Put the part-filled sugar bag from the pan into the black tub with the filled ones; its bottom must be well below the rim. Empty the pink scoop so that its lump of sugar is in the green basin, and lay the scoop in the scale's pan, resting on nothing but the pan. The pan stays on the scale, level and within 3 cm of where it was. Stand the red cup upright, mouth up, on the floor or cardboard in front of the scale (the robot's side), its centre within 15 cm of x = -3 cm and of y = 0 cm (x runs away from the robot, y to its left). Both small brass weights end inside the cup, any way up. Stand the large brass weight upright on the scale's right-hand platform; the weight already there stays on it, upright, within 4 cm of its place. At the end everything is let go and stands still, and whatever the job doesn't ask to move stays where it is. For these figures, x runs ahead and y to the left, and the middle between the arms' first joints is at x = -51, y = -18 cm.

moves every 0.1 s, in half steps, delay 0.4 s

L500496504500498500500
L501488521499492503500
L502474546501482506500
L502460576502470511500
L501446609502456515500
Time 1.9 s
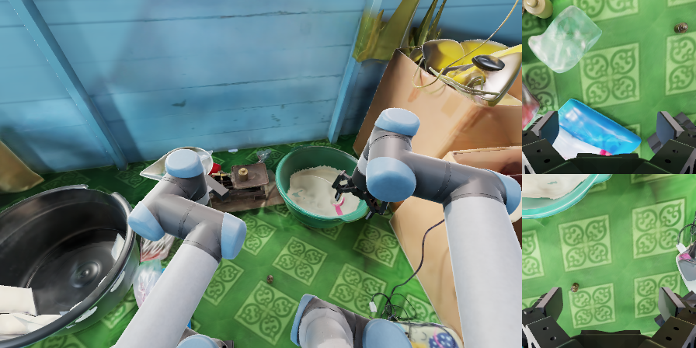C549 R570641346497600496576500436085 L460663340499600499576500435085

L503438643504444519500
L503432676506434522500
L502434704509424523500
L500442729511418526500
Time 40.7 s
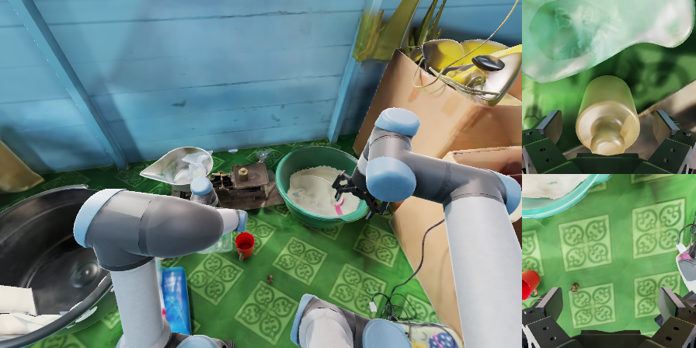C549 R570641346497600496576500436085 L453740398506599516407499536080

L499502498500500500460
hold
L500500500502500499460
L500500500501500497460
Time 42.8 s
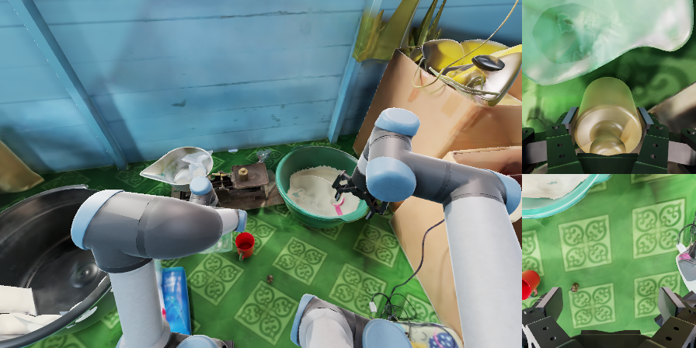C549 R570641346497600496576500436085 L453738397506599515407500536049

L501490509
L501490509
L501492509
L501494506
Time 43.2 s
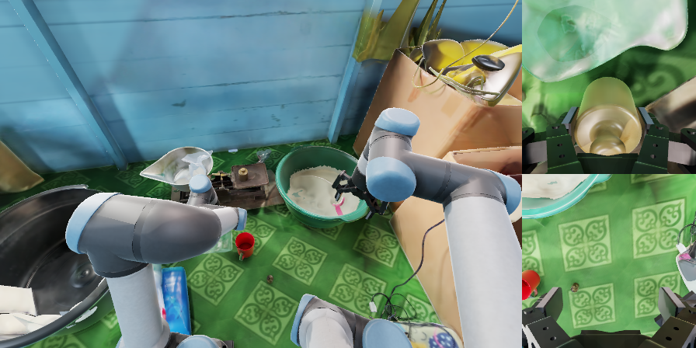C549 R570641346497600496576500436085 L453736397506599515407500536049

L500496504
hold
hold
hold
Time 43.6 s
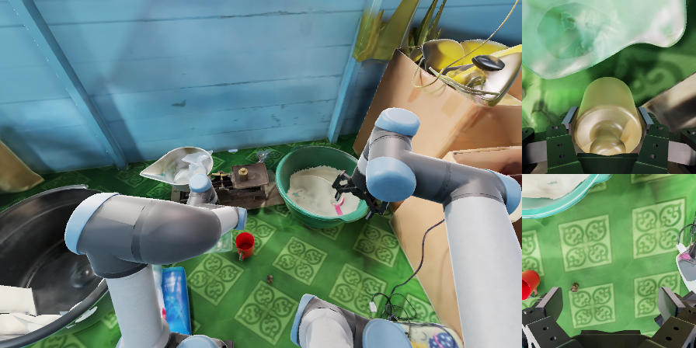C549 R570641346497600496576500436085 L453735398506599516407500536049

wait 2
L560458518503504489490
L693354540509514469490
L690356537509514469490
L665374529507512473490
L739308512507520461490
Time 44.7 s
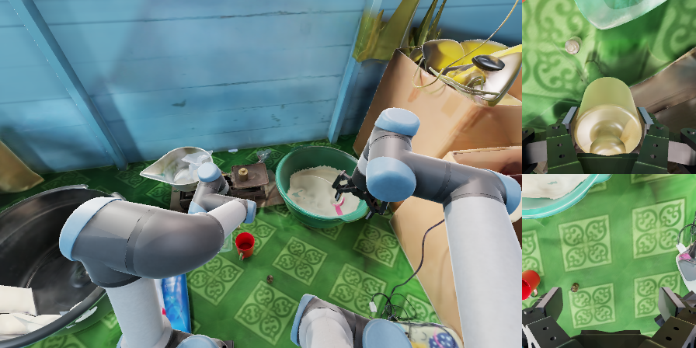C549 R570641346497600496576500436085 L472720403518596519409508541048

L564446490501506490490
L533474492500504496490
L516488495
L510494497
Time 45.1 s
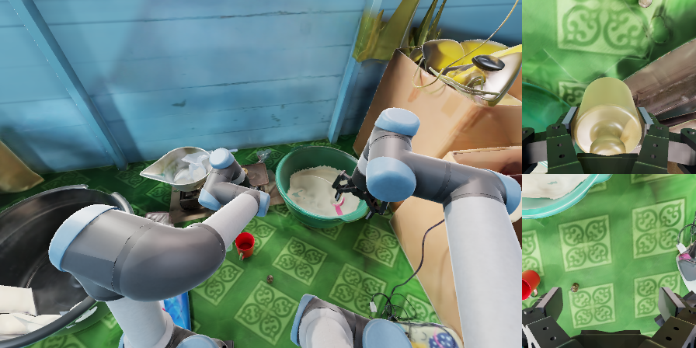C549 R570641346497600496576500436085 L495701403531593520414519547048

L505498497
hold
hold
hold
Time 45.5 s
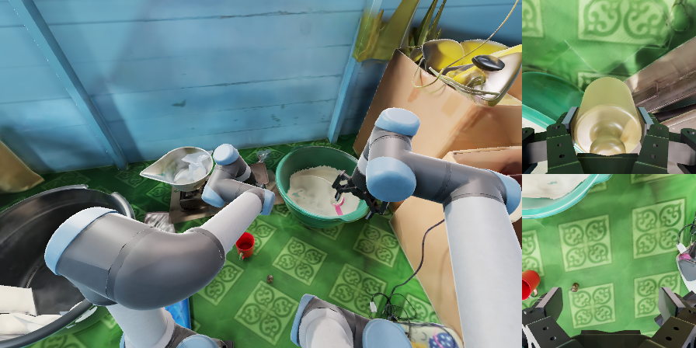C549 R570641346497600496576500436085 L501696402534592519416521549048

L498500513
L500498542501504506490
L501496583501512513490
L500496628502520522490
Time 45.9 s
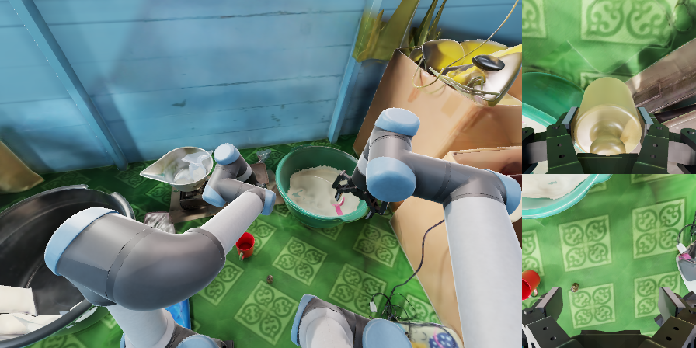C549 R570641346497600496576500436085 L501696402535592519416522549048

L497498665501528529490
L492500687500532535490
L488506692499536538490
L484510683498536536490
L482514656498532532490
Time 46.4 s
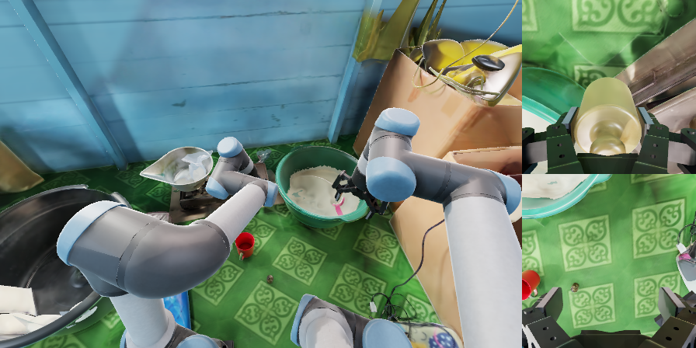C549 R570641346497600496576500436085 L502694410531593518417518553048

L483514618497526525490
L485514577497516518490
L487512545497510511490
L491512524499504505490
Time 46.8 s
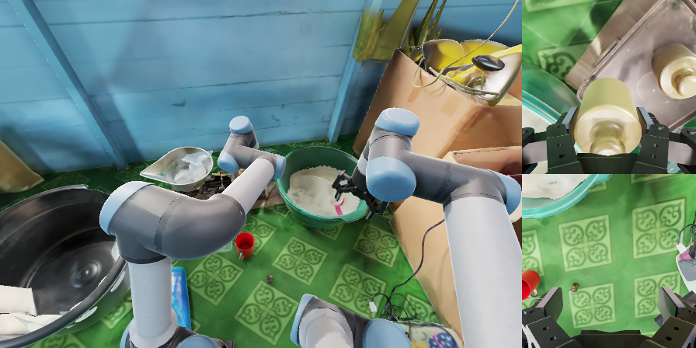C549 R570641346497600496576500436085 L502694432520597515424506565048

L491510512
L492510507
L493510504
L494510501
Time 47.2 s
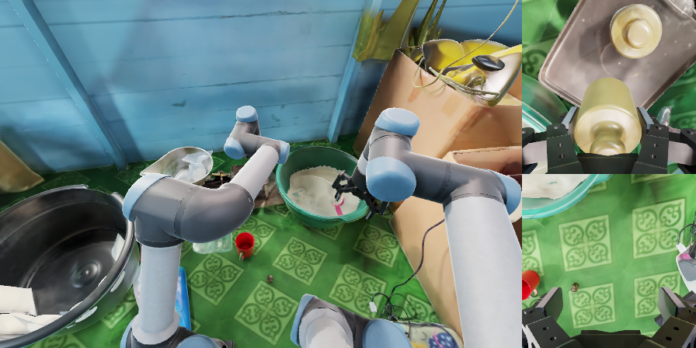C549 R570641346497600496576500436085 L501694444513598513430500571048

L496508500
L497504499
hold
hold
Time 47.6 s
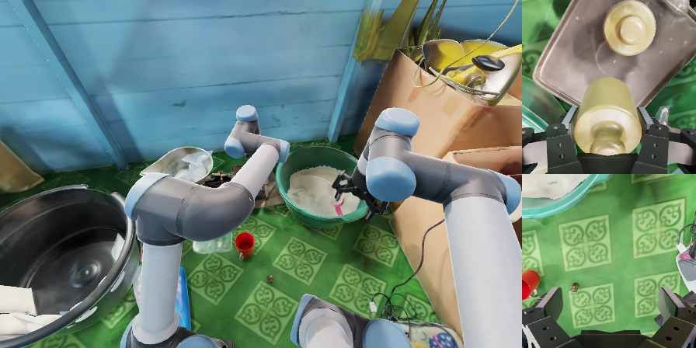C549 R570641346497600496576500436085 L500695445513598512430500571048

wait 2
L502508499
L502518499
L503526501
L503534501
L503534501
L503532501
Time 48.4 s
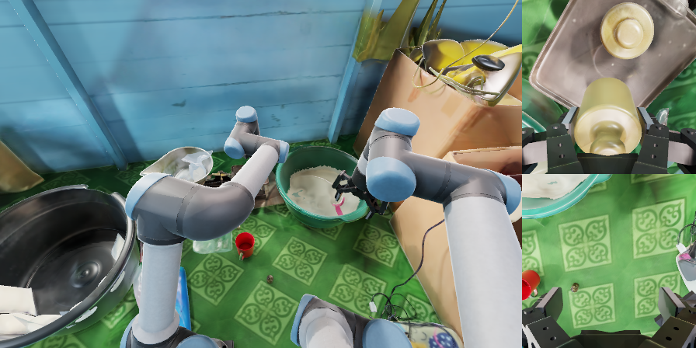C549 R570641346497600496576500436085 L499696445512598512430500571048

L502528499
L502524499
L502518499
L502512499
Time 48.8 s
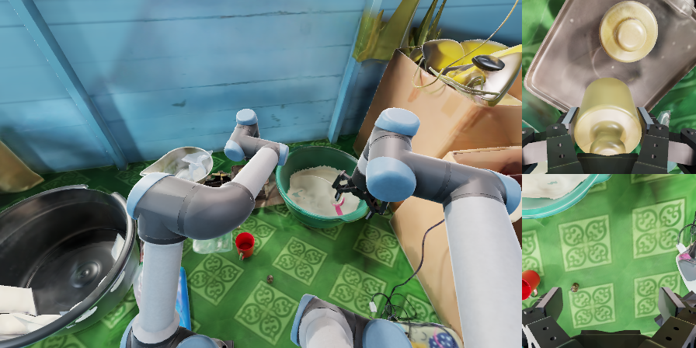C549 R570641346497600496576500436085 L499699445512598512430500571048

L502508499500500500523
L503506501500500500523
L503504501500500500523
L501502502500500500523
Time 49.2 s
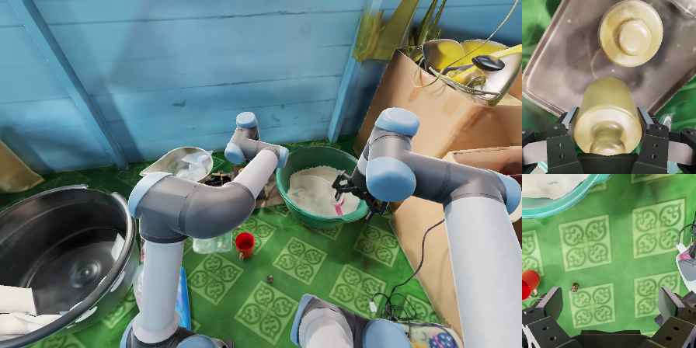C549 R570641346497600496576500436085 L499702445512598512430500571048

L500502500500500500520
L500502500
L499492498
L498480497
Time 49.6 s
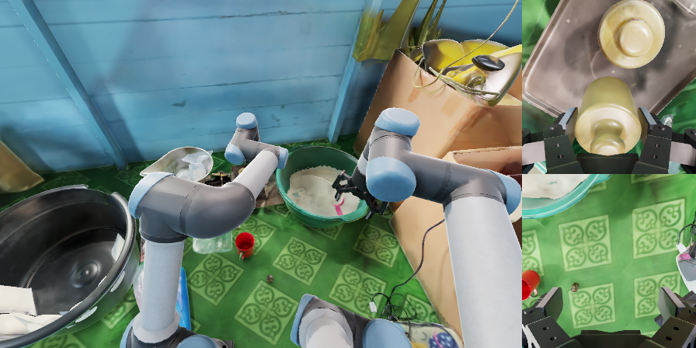C549 R570641346497600496576500436085 L500703445513598513430500571060

L497470495
L494460494
L494454494
L494450494
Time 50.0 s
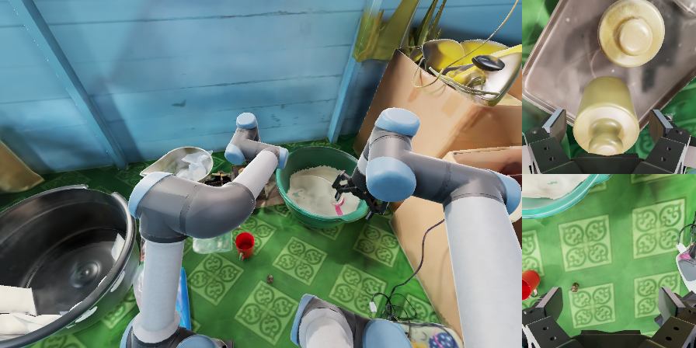C549 R570641346497600496576500436085 L500703445513598513430500571072

L493448492
L491448494
L491446494
L490446495
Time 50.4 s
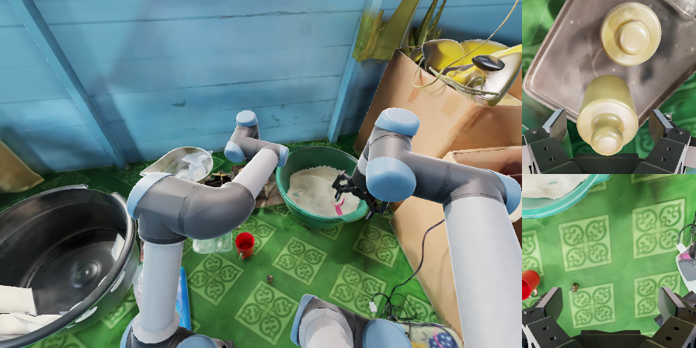C549 R570641346497600496576500436085 L499700444512598512430500571072

L490446495
L490446495
L491446494
L491446494
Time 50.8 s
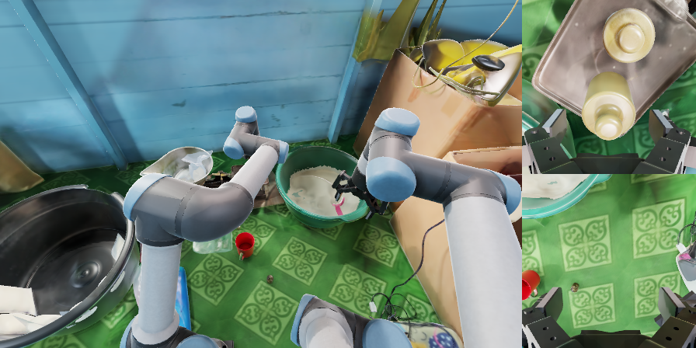C549 R570641346497600496576500436085 L499695444512598512430500571072

L491446494
L490446495
L490446495
L489446493
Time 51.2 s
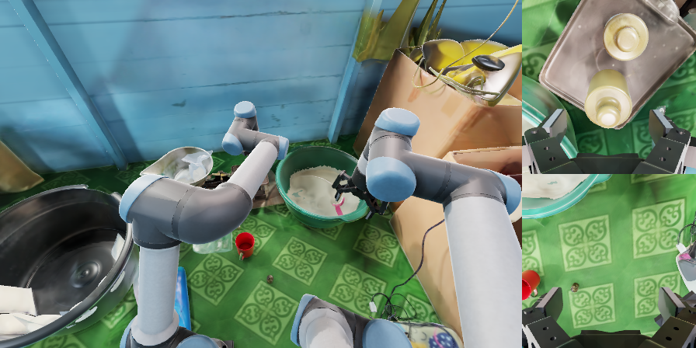C549 R570641346497600496576500436085 L498689443512598512430500571072

L489446493
L490446492
L491456494
L492468495
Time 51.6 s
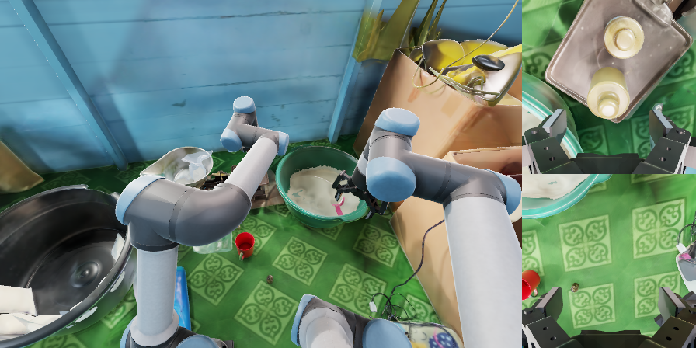C549 R570641346497600496576500436085 L498684443512598512430500571072

L493478497
L495484499
L496488498
L496488498
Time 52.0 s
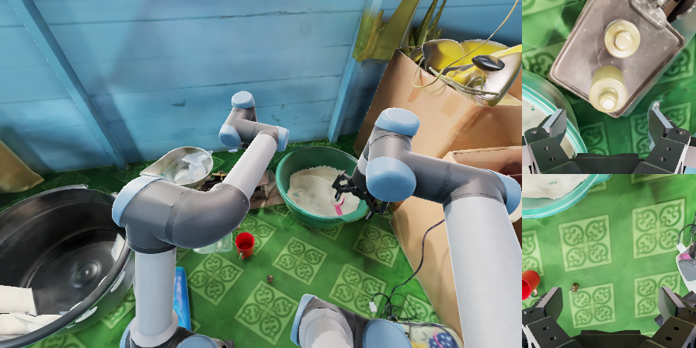C549 R570641346497600496576500436085 L497679442512598512430500571072

L496490498
L497492499
L497496499
hold
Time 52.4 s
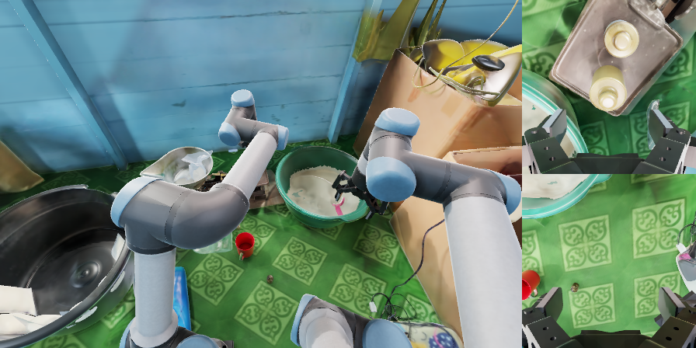C549 R570641346497600496576500436085 L497678442512598512430500571072

hold
hold
hold
hold
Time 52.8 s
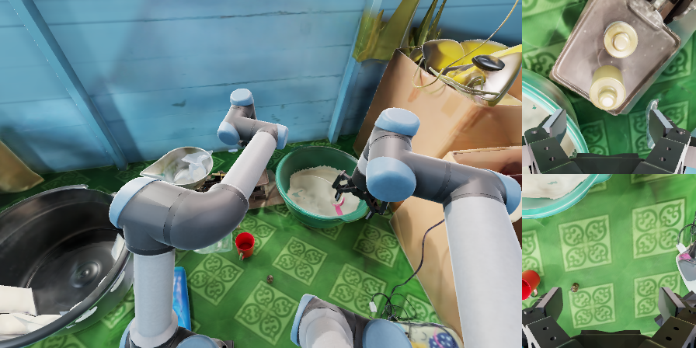C549 R570641346497600496576500436085 L496676441512598512430500571072

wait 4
L475486494502502503500
L409444473508508509500
L319392441518514517500
L332398443517514516500
L270364405522518524500
L321396421517514520500
L285378387518516526500
L336408410513512522500
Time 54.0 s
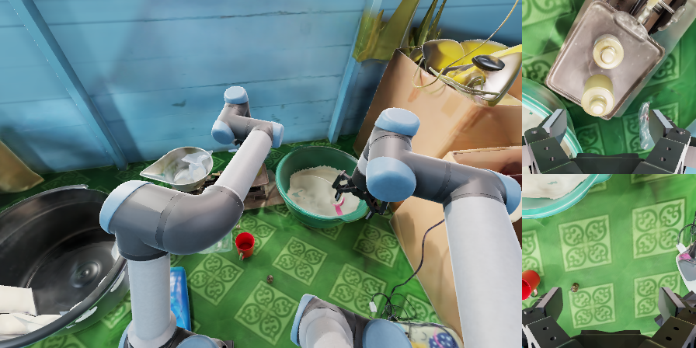C549 R570641346497600496576500436085 L487671439510598515432496573072

L322402390513514525500
L348418400511512522500
L387440421508508516500
L426462447504506511500
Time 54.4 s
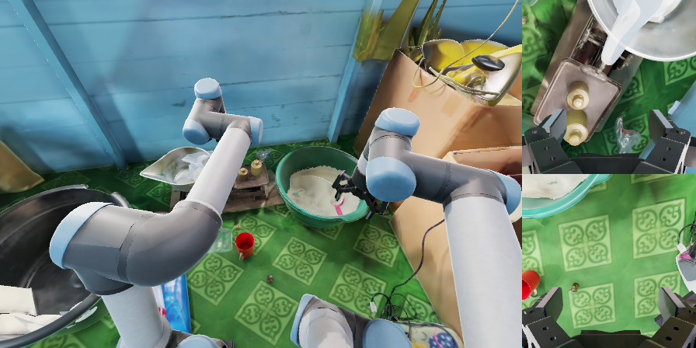C549 R570641346497600496576500436085 L463657429502597523438484576072

L460480468501502506500
L480490482
L489496490
L494498494
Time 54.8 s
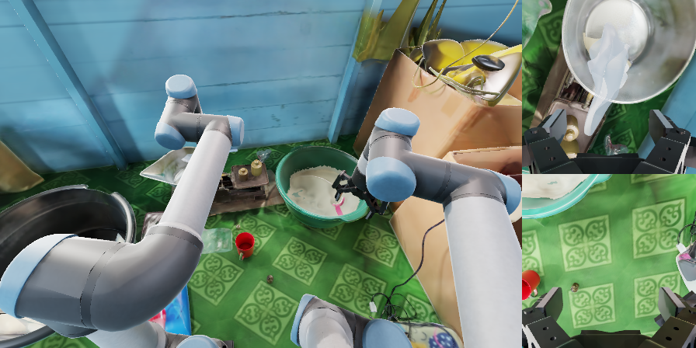C549 R570641346497600496576500436085 L445647418495596528443475578072

L496498498
hold
hold
hold
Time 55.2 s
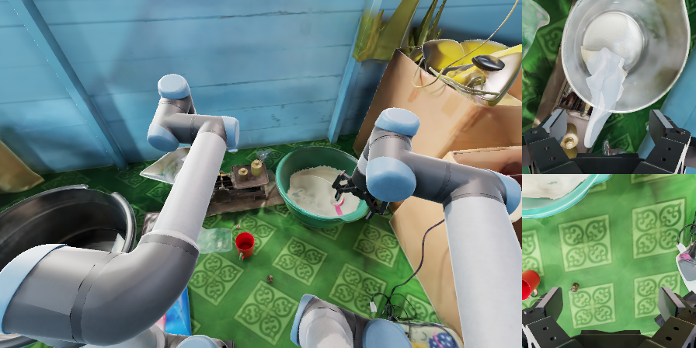C549 R570641346497600496576500436085 L442645415494596528444473579072

hold
hold
L503510505
L505522509
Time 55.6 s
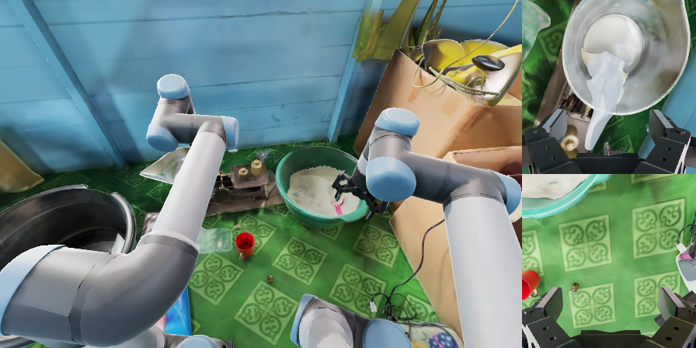C549 R570641346497600496576500436085 L441645415493596528444473579072

L507532512500500500494
L507542515500500500494
L505548516500500500494
L504550514
L502552515
L501552513
L499554514
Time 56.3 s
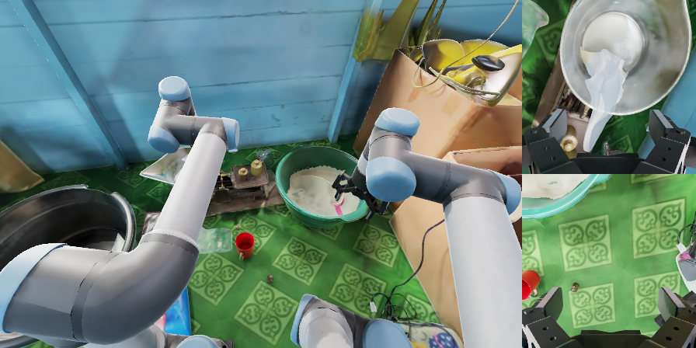C549 R570641346497600496576500436085 L442647416493596528444473578070

L499554514
L499554514
L497554514
L497554514
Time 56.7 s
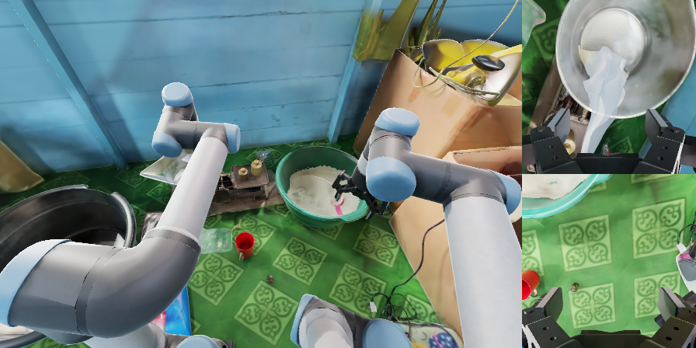C549 R570641346497600496576500436085 L442652418493596529444473578066

L497552514
L497548511
L499542510
L498536508
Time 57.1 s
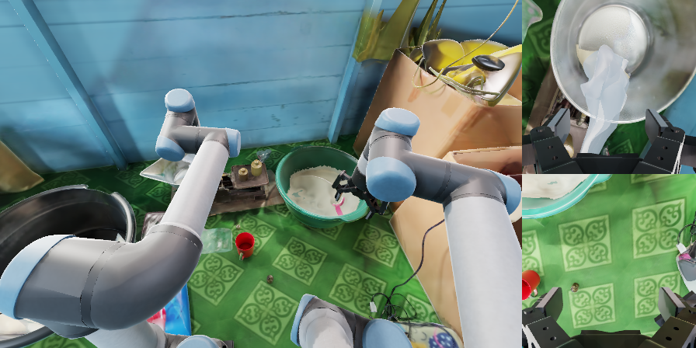C549 R570641346497600496576500436085 L442658419493596529444473578066

L500532507
L500526504
L499520503
L501516502500500500460
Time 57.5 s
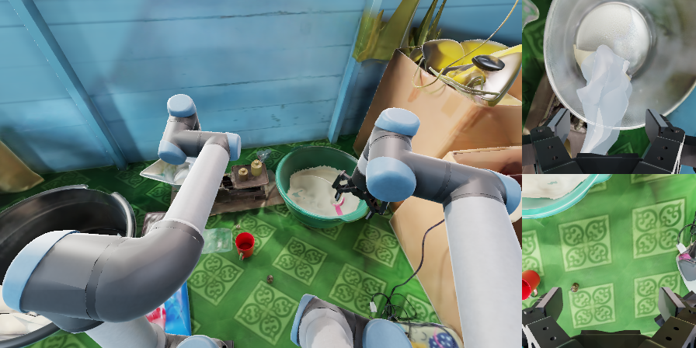C549 R570641346497600496576500436085 L441662421493596529444473578066

L500512500500500500460
L500510500500500500460
L500510500
L500508500498500501460
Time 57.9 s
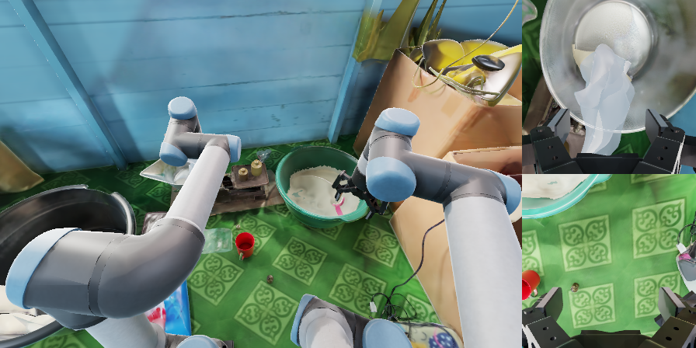C549 R570641346497600496576500436085 L441665422493596529444473578066

L500506500498500501462
L500504500498500501474
L500502500500500500474
L502500499500500500485
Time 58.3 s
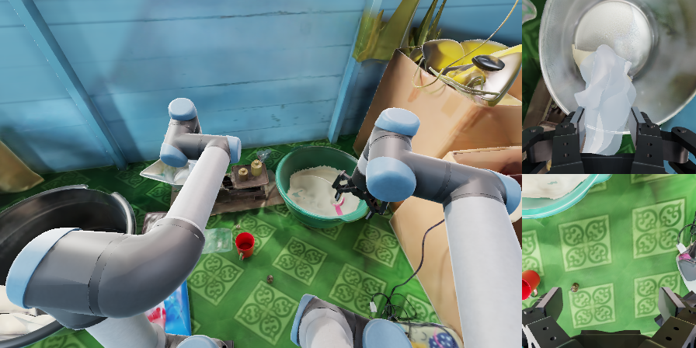C549 R570641346497600496576500436085 L441665422493595529444472578032

L502500499500500500490
L502500499500500500491
L502500499500500500491
hold
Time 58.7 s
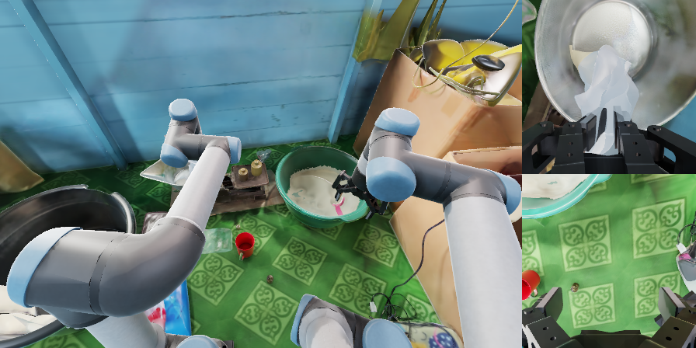C549 R570641346497600496576500436085 L441666422493596529444472578010

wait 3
L500488500
L500476500
L500466500
L500456500
L501448502
L501444502
L499442503
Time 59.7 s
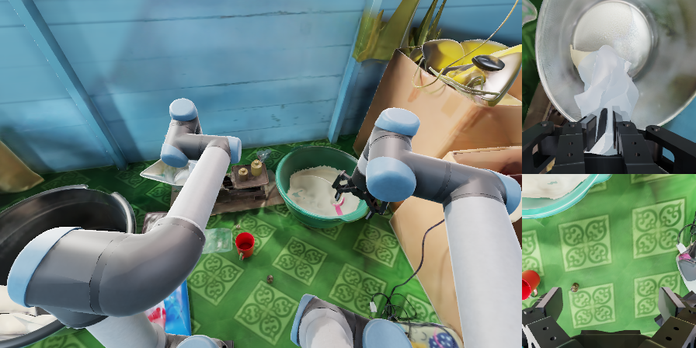C549 R570641346497600496576500436085 L441666422493596528444473578008

L499442503
L499440503
L499440503
L499440503
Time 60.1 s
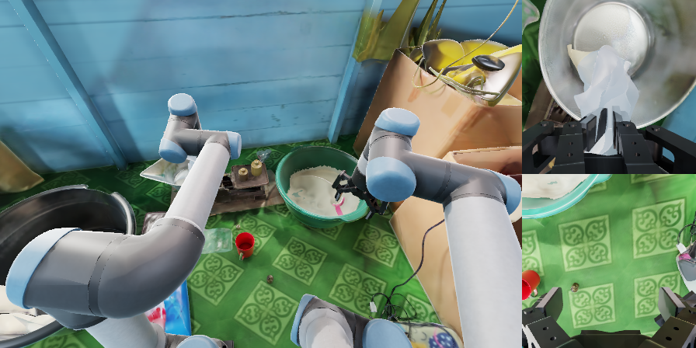C549 R570641346497600496576500436085 L441662421493596527444473579008

L498440501
L498440501
L498440501
L498440501
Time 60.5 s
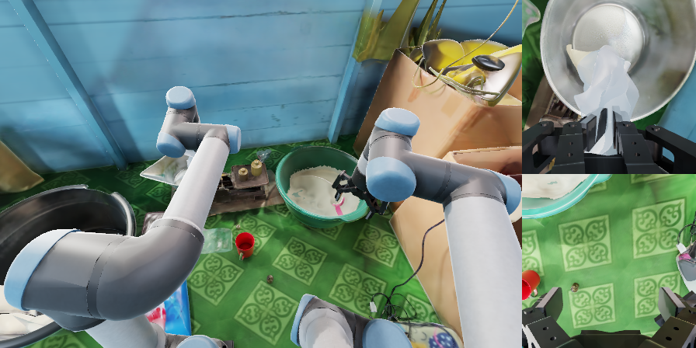C549 R570641346497600496576500436085 L441656422493596527444473579008

L498440501
L498440501
L498440501
L498450501
